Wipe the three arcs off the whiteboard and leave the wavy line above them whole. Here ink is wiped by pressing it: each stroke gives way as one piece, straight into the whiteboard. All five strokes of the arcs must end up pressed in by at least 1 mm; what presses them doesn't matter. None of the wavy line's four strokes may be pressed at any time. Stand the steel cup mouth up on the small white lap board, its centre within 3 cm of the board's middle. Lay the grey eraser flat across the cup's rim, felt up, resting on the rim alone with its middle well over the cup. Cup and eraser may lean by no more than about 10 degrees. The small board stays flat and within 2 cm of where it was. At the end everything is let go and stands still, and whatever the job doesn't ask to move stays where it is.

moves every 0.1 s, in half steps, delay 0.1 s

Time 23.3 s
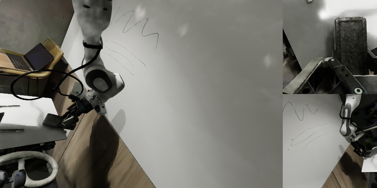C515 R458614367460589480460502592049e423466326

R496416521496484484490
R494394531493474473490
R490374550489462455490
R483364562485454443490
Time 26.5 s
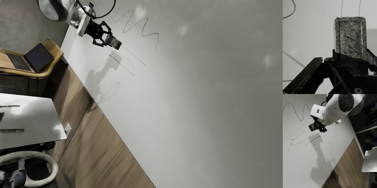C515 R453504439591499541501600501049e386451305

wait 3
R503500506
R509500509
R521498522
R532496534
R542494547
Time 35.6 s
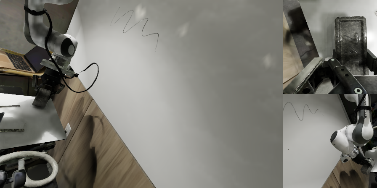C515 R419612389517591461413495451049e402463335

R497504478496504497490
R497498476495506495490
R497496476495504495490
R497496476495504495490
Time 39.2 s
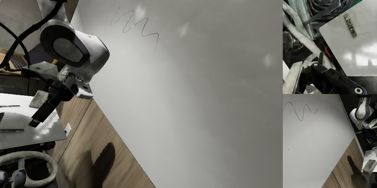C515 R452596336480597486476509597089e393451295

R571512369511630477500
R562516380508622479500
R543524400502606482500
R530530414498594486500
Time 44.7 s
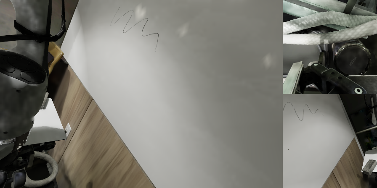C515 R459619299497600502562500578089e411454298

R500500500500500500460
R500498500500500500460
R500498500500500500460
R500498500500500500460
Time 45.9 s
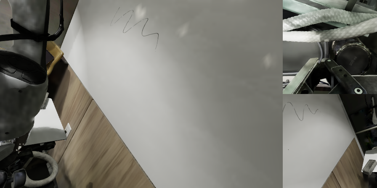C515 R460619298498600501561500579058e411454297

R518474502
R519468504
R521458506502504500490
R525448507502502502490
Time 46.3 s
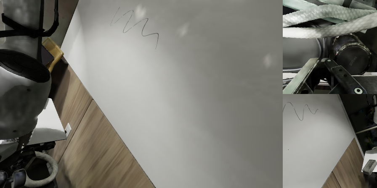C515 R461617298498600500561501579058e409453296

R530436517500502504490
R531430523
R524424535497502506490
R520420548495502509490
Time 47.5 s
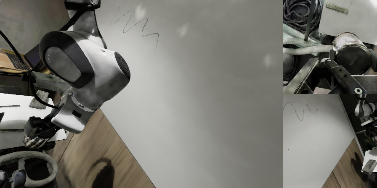C515 R463593330461591512545507589058e404453297

R492522586532476585490
R492530569530480587490
R493530561529482589490
R495528559529486589490
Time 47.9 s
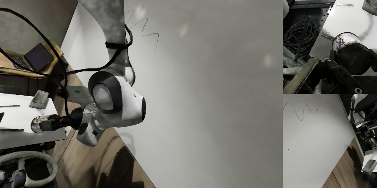C515 R459593340427567517530510595058e426463311

R495526559529486589490
R497524561531488589490
R499528557530490579490
R502530552526492569490
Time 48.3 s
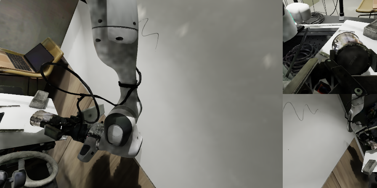C515 R456596345407534516520511597058e446481319

R507536541522496552490
R512534533518500536490
R515530526515502522490
R515522522512504515490
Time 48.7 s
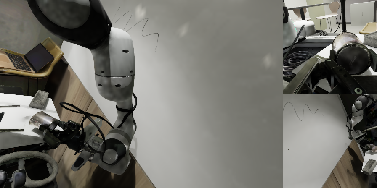C515 R454603348401507512513509599058e458503322

R515510522511504509490
R511504521511506509490
R509498521511506507490
R507498521509506505490
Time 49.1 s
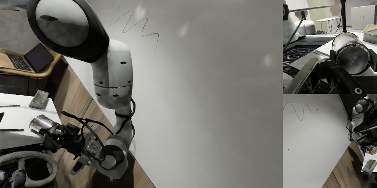C515 R455607348401503512512508599058e461509322

R507498521509506505490
R507498521509506505490
R505498522509506505490
R504498520509506505490
R504498518507506505490
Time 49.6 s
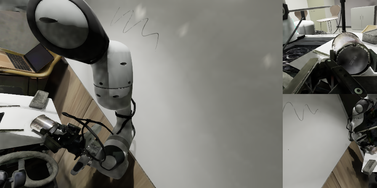C515 R456607349401503512512507599058e461510321

R503496512505504505490
R503496506
R500496502
R498494500
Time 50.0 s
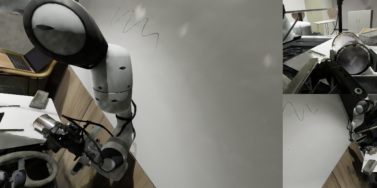C515 R456607351401500515515504599058e462512320

R498494500
R498496500
hold
R498498500500500498520
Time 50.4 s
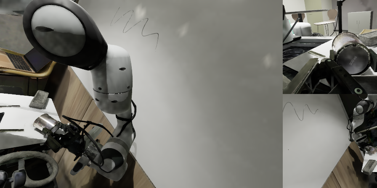C515 R456607351401499515515504599058e462512320

R498498500500500498520
R498498500500500498520
R498498500500500498512
R498494500498498496500
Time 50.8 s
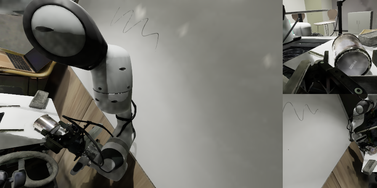C515 R456607351401499515515504599075e462512320

R498492500497498492500
R498490500496498480500
R496490498494498470500
R491496495490498453500
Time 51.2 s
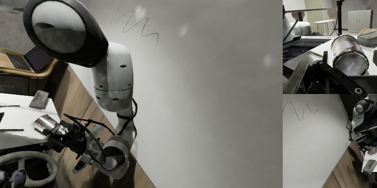C515 R457606352401502515515503599077e461509320

R487498491489496439500
R480500486486494429500
R476498483485494423500
R473500479487492421500
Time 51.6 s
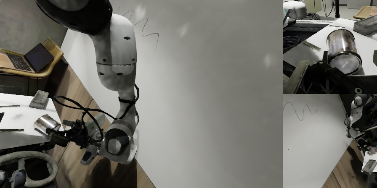C515 R458607354404524514516504599077e455497322

R471500475487494421500
R471502473487494421500
R472502471487494421500
R474502471487494421500
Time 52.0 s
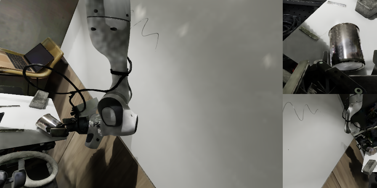C515 R458608355423563509515503599077e437474322

R474500471487496421500
R477498473487496423500
R479496472487496423500
R481494476489494423500
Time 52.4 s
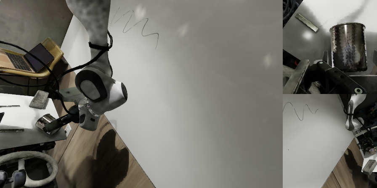C515 R457610354452588503515505599077e420461317

R483494480491494423500
R484496484493494422500
R483496490493494424500
R481500494495492428500
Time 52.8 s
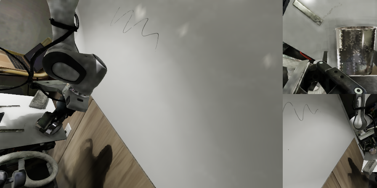C515 R457611351489599494515508599077e408455311

R484502500498492430500
R488506501498494434500
R494510501500494436500
R494508501502494447500e503504512
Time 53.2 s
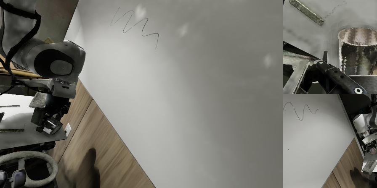C515 R456611351515598488516509598077e405454308

R494508503503494459500e503504512
R494508503505494471500
R496508502502494484500
R500506504499496494500
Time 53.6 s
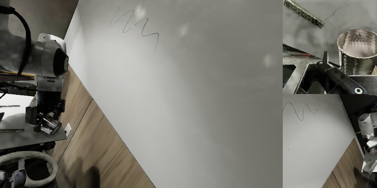C515 R455612350533594490516505599077e405454309

R500506504
R500506504
R498506502498494500500
R498506502498494500500
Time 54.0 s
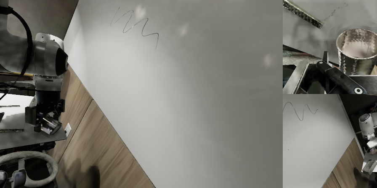C515 R455612351535593490516504599077e405454309

R498504502
R500504502
hold
hold
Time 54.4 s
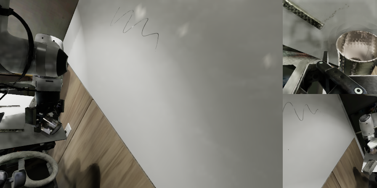C515 R455613351535593490514505599077e406454310

hold
hold
hold
R498498500502500502460
R498498500502500502460
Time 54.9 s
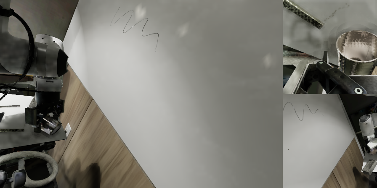C515 R455613351535593490514505599077e406454310

R498498500502500502460
R498498500502500502460
R498498500502500502460
R498498500500500500460
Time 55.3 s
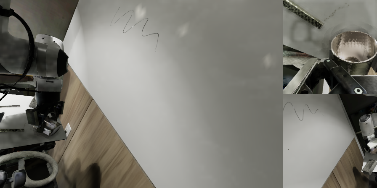C515 R456613351535593490514505599060e406454310

R496492500500500502460
R496486500
R490476503503502510490
R487466506506504519490
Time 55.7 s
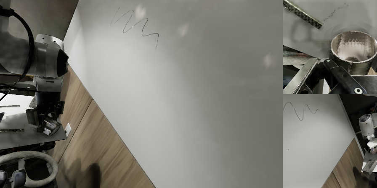C515 R455612351534593490515505599060e406454310

R475460507512506537490
R464456506516508550490
R453458508520510564490
R439460511525512578490e468488447
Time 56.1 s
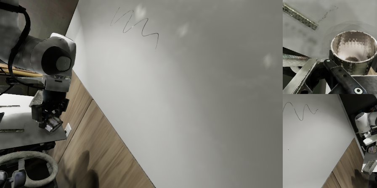C515 R454609354520598493519503598060e403453306

R423462517529514591490e484492464
R408464523533516605490
R395464535540516614490
R392460553547518621490e535514544
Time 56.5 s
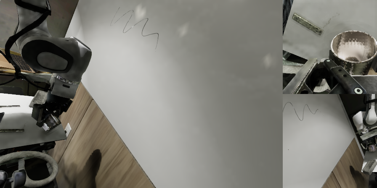C515 R451607351496600496526504597060e402452303

R394460571553520625490e558528582
R405466582554520618490e580544617
R431476579549520607490e600564643
R451494564537516592490
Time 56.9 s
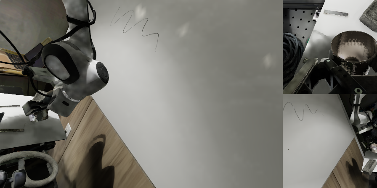C515 R437602354451585516534503594060e405453306

R461514547527512577490
R466522538522510568490
R474528533518506552490
R480528533515504539490
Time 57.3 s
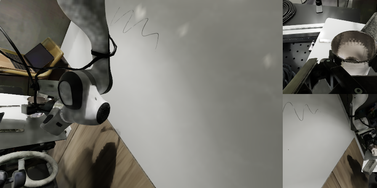C515 R430602359422553533542504591060e419464325

R488522532511502525490
R492512531510502517490
R494500531507502511490
R495498527507502507490
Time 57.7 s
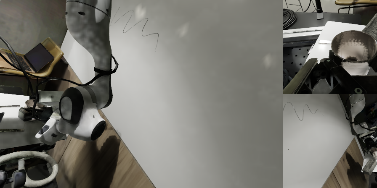C515 R429607360417544535541506591060e427472332

R495498527507502507490
R495498525507504507490
R493498525507504507490
R493498525507504505490
R494498519505502505490
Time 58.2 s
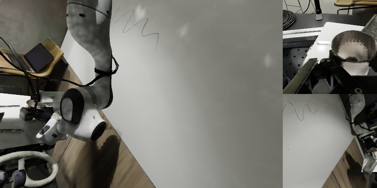C515 R428607361417543536542506591060e427472333

R495496513
R497496506
hold
hold
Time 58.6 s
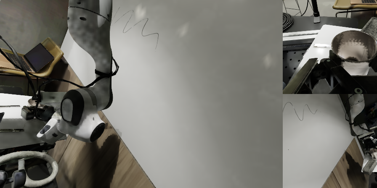C515 R428607364416541537542505590060e428473333

R500496498500500500525
R500496498500500500525
R500496498500500500525
R500496498500500500517
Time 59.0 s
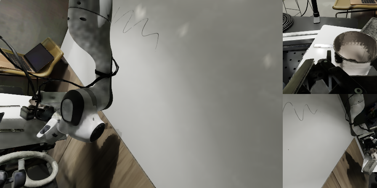C515 R428607364416540537542505590072e428474334

R506490497500500500508
R511484495
R521468489498500496500
R530452482495500493500
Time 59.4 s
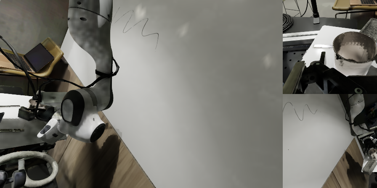C515 R428606364416540537543505590084e428474333

R531430476484502482500
R529414472473504473500
R510414485459506459500
R487420495449508446500
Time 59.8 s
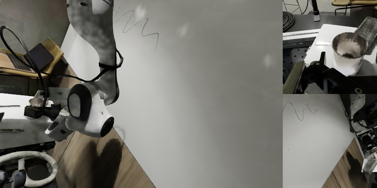C515 R435600361420548535544508590085e423467327

R462438519444508438500
R446452537444510434500
R439472550446512434500
R440486557448512432500
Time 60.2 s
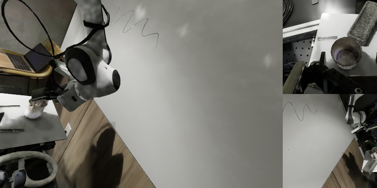C515 R434592364439577517550521584085e406454309

R445498559448512432500
R451506560448510432500
R457508563448510434500
R463510565448510434500
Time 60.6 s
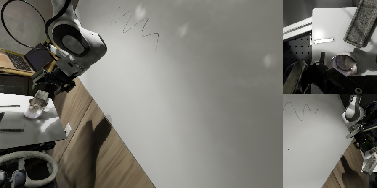C515 R426591372468594492561527575085e397451302

R470510572446510434500
R473514576444512434500
R473516580442510434500
R474518584440510435500
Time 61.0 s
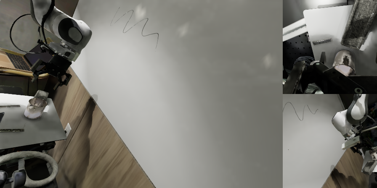C515 R420591379495595470571524566085e394452310

R474518586440510437500
R474518588442508438500
R479520581449506444500
R483518575456506451500
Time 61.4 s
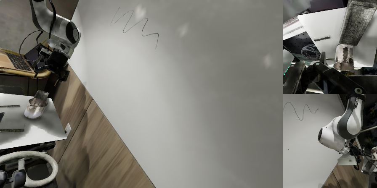C515 R414592389522577441582518555085e391462336

R493516557472504465500
R499510542483502480500
R505502528493500489500
R508492519497498492500
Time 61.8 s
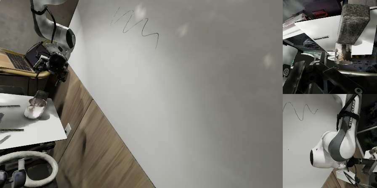C515 R412595395531564430585513550085e387474351

R506490513499496494500
R505490511
R501494508
R500498504
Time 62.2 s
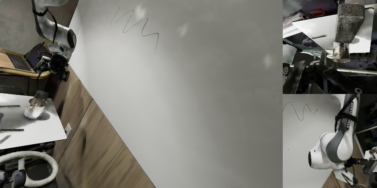C515 R413594397533562429586512550085e387476353

hold
hold
hold
hold
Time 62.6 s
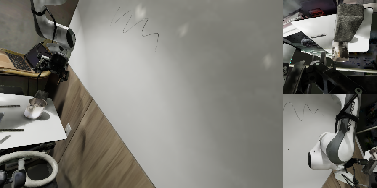C515 R413594397535562429585511551085e386476353

hold
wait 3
R498504498496500498500
R500508498491500495500
R500518496478500484500
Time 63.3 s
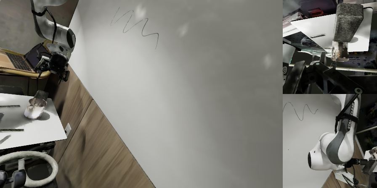C515 R413594397535561429585511551085e386477354

R502528496467500476500
R502542498454498465500e442634589
R502556500445498458500e427678599
R502564504442496456500
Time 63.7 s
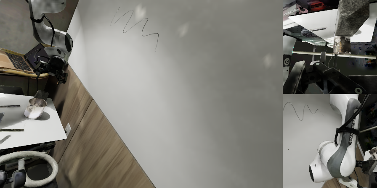C515 R413595394540544420587510549085e382487361

R501568506443496458500
R505568507454498467500
R509564507465500474500e464674537
R509554509480502486500e472626519
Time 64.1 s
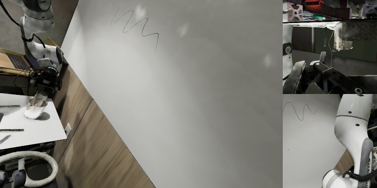C515 R413604392548512413587505549085e373511371

R507544509489502495500
R497534508
R493524507498504504500
R493514505499506506500
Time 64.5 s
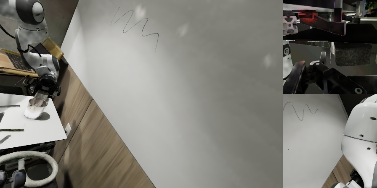C515 R415611393550503414586502550085e370525373

R494510503499506506500e492516499
R496508500499506506500e492510499
R496506498499506506500
R496508497499504506500
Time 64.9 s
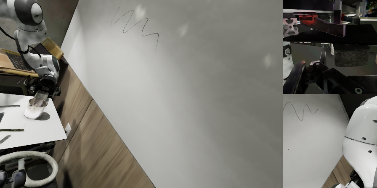C515 R415611393550503413587501550085e369527373

R496508497499504508500
R498506496499504506500
R500504498
hold
